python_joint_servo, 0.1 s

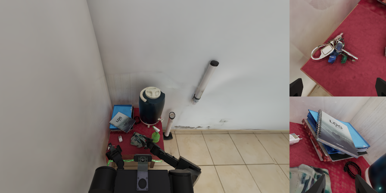R joints -19 31 59 -109 3 -6 15, 384 4 162, 68 72 -14, 65 -50 57, 35. L joints -14 8 1 118 -14 32 -59, 306 276 75, 58 42 -70, 60 -80 2, 84. Camera -96 12 1228, 69 -2 -72, 0 -100 3
right.servo_j([-0.339, 0.548, 1.033, -1.895, 0.047, -0.097, 0.262])
right.gripper.move(0.035)
left.servo_j([-0.250, 0.135, 0.014, 2.051, -0.253, 0.558, -1.021])
left.gripper.move(0.084)

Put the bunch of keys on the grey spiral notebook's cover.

right.gripper.move(0.036)
left.servo_j([-0.225, 0.112, -0.028, 1.999, -0.257, 0.619, -1.018])
left.gripper.move(0.085)
